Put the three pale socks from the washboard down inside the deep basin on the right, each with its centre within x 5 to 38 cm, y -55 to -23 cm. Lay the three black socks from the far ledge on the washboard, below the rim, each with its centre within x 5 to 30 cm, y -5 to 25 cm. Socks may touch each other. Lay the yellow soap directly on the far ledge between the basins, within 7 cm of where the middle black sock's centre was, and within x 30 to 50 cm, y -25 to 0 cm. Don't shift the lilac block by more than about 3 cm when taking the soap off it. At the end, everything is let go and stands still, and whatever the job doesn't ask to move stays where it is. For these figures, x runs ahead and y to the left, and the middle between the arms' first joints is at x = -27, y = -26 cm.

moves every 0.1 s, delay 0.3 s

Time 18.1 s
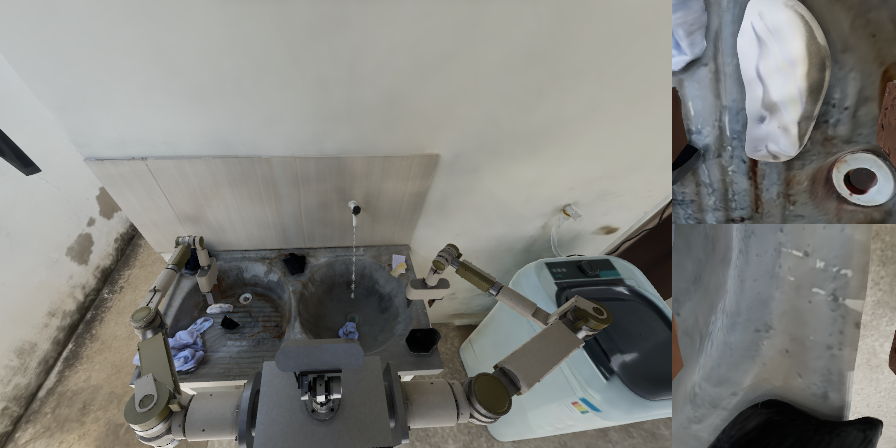C548 R588773380500600500600500503084 L356803404500594465489534593077

L503511497501502499500
L506522494501504498500
L504524492500504498500
L503522492500503499500
L502519493
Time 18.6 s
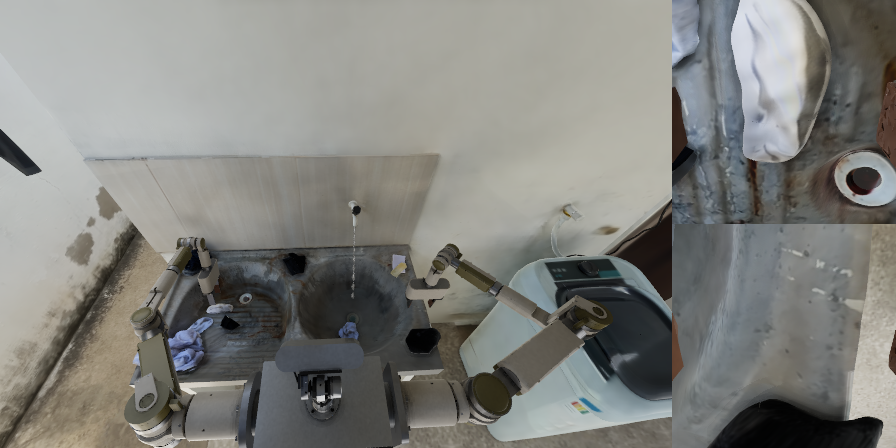C548 R588773380500600500600500503084 L357806403501594466491534594077

L501517494
L500515494
L500514494
L500508496500500500460
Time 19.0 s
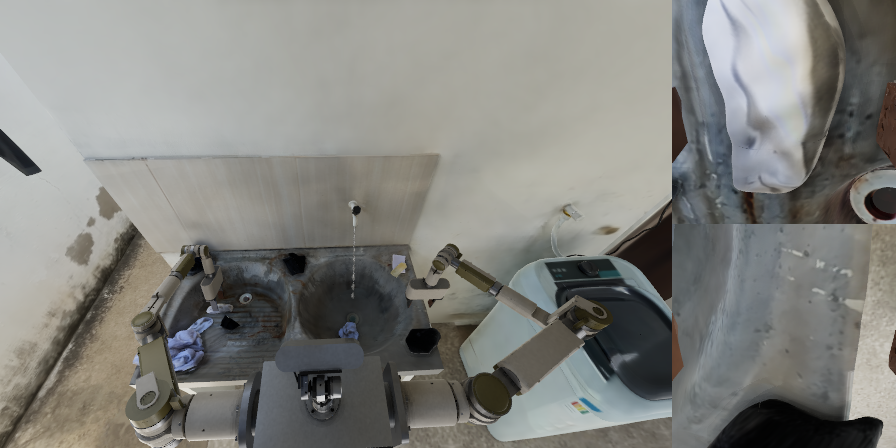C548 R588773380500600500600500503084 L358815401501594466495534594077

L500503498500500500460
L500500500500500500460
L500500500500500500460
L500500500500500500460
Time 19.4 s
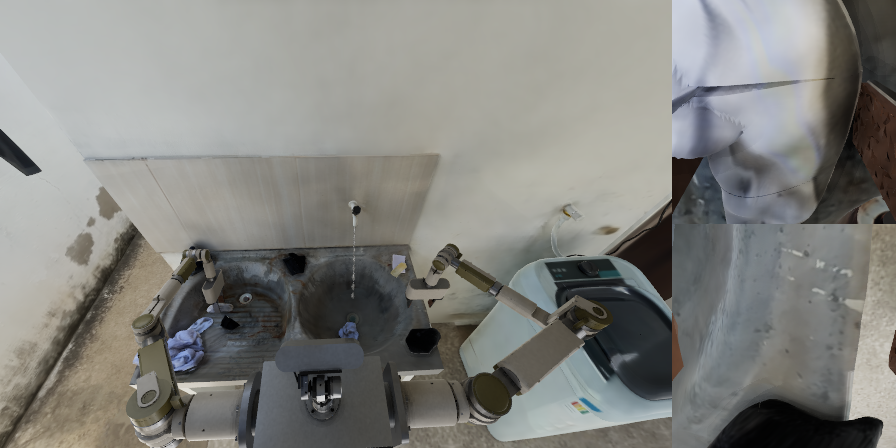C548 R588773380500600500600500503084 L359819399501594467495533594055

L500500500500500500460
hold
L501491500
L502481500
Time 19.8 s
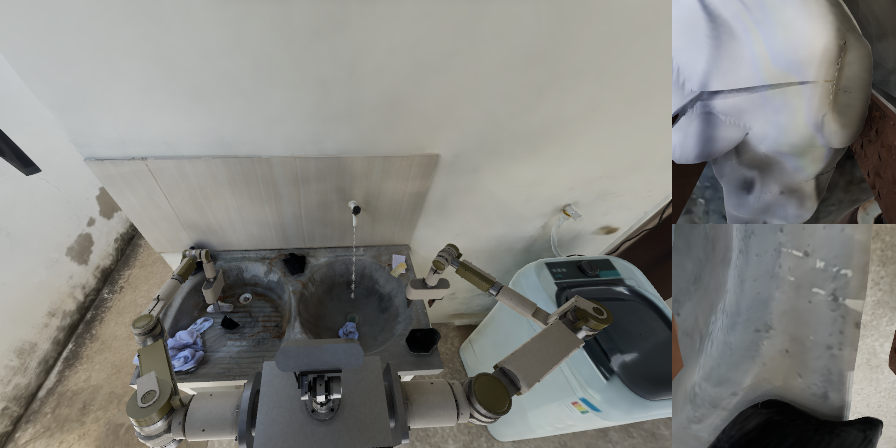C548 R588773380500600500600500503084 L359819399501594467495533594052

L505467501500500500460
L508457503500500500460
L513457504500500500460
L517460504
